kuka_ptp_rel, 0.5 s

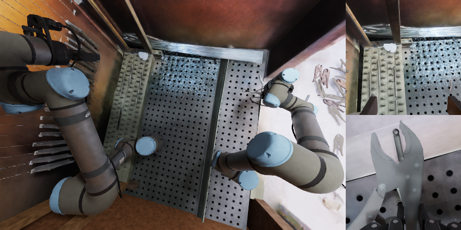R joints 75 -69 110 -133 -96 -276, 566 -362 196, -1 -14 -99, -99 17 -2, 21. L joints 109 -107 78 -87 -97 16, 370 546 718, 48 0 -88, 2 -100 1, 87. Camera 186 61 1165, 7 17 -98, 27 -95 -14

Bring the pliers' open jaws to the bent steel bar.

R: PTP_REL {A1 5.51, A2 2.10, A3 -1.09, A4 -0.98, A5 1.15, A6 0.01}
R: GRIP(0.0)
